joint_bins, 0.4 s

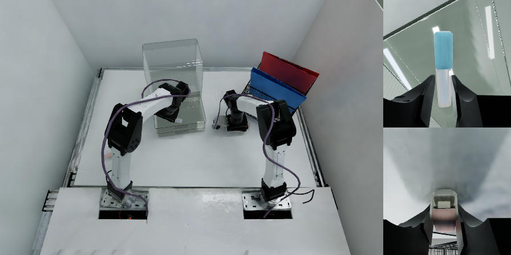R joints 15 119 77 -48 8 -77, 357 -246 12, 2 -15 -99, 99 10 1, 26. L joints -27 117 93 -63 -25 -107, 371 121 84, 26 34 -91, 95 -27 17, 21. Camera -166 17 965, 48 0 -88, 0 -100 0

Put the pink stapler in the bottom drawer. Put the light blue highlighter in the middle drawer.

128 128 128 128 128 128 43 128 127 128 127 128 126 100
